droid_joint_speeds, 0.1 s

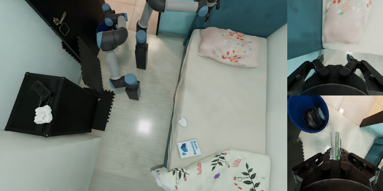R joints -71 -56 80 -118 -101 -7, -320 390 570, 17 11 -98, 88 43 20, 30. L joints -169 -74 78 -104 -89 6, 610 511 782, 17 4 -98, 9 -100 -3, 85. Camera 221 -673 1881, -5 23 -97, 98 21 0

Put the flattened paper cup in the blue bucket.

[0.13, 0.70, -0.71, -0.17, 0.24, -0.04, 1.00, 0.00, 0.00, 0.00, 0.00, 0.00, 0.00, 0.00]
